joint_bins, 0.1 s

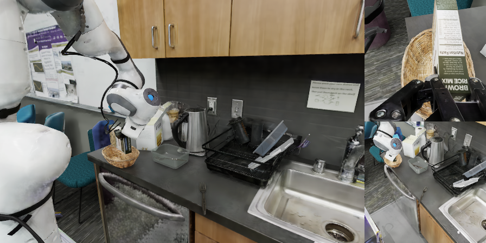R joints 17 5 -4 -141 86 140 48, 496 232 151, 24 73 -64, 95 -31 0, 27. Camera -126 -474 491, 81 51 -28, 52 -85 -1

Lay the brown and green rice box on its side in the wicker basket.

128 133 128 129 133 128 122 0
